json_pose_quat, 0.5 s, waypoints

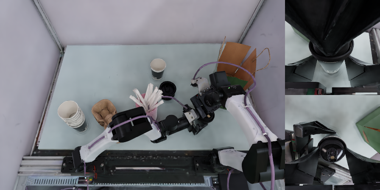R 229 -259 130, 32 21 -92, 56 -83 1, 71. L 217 -259 64, 37 -93 5, -93 -37 0, 76. Camera -171 7 957, 50 3 -86, 1 -100 -3
{"right": {"position": [0.229, -0.259, 0.130], "rotation": [0.055, -0.936, -0.290, -0.191], "gripper": 0.071}, "left": {"position": [0.217, -0.259, 0.064], "rotation": [0.407, 0.571, -0.387, 0.599], "gripper": 0.076}}

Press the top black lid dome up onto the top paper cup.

{"right": {"position": [0.218, -0.261, 0.118], "rotation": [0.051, -0.958, -0.232, -0.162], "gripper": 0.068}, "left": {"position": [0.218, -0.259, 0.066], "rotation": [0.406, 0.568, -0.388, 0.602], "gripper": 0.073}}
